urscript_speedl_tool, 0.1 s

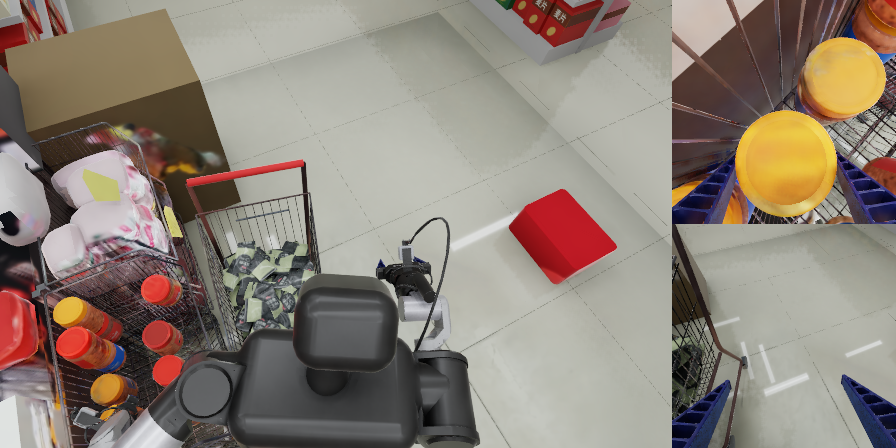R 227 1184 529, -11 58 81, 99 0 13, 103. L -601 1292 62, -55 81 19, 32 0 95, 85. Camera 1421, 2 87 48, 100 -2 0

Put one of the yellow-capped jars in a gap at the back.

speedl(in_tool([0.000, 0.000, 0.000, 0.00, 0.00, 0.00]), a=5) # right
rq_move(0) # right
speedl(in_tool([-0.006, -0.001, 0.011, 0.00, 0.00, 0.00]), a=5) # left
rq_move(146) # left
